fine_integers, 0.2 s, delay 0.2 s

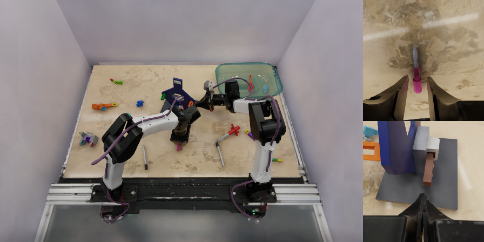R 432 -72 72, 17 95 -26, 98 -18 -3, 0. L 240 19 25, 18 -3 -98, -20 -98 -1, 29. Camera -155 12 954, 48 0 -87, 0 -100 0
43153,-7189,7217,-15585,-12663,-11670,0,23975,1870,2509,31017,-3165,2817,2882

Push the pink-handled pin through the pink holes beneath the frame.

43141,-7185,7226,-15565,-12662,-11660,0,24383,1960,1706,31001,-2885,2805,2790
